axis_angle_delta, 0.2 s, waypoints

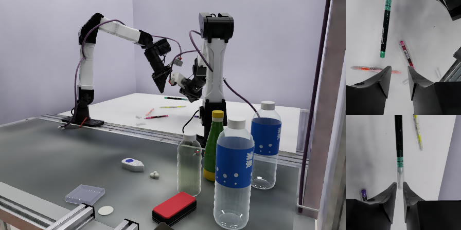R 342 -68 85, 42 69 -58, 69 17 70, 14. L 278 51 131, 15 -47 -87, -85 -52 13, 32. Camera -770 -561 325, 85 45 -26, 47 -88 0

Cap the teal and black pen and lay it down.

right position: 2.2 -3.0 -0.5; rotation: 0.02 0.76 -0.66 27.5; gripper: 0.0
left position: -7.5 3.5 -0.3; rotation: 0.53 -0.21 0.83 9.5; gripper: 3.2
